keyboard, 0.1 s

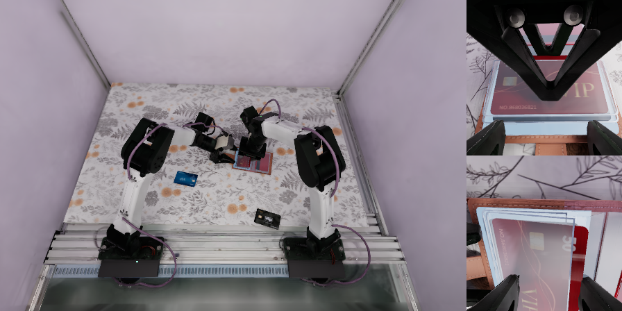R 90 828 462, -18 98 1, 97 18 -19, 42. L 36 835 475, 88 46 -16, -18 0 -98, 58. Camera 850, 4 87 49, 100 -4 0

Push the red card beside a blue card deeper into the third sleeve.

R> f1 L> x1
